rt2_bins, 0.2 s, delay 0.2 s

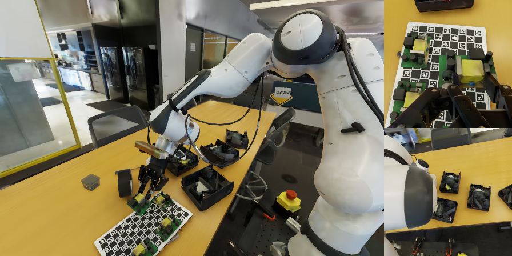R 521 255 125, -10 66 -74, 99 10 -5, 35. Camera 117 462 603, 59 -68 -42, -74 -67 4

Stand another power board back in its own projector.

0 126 113 133 119 126 132 255
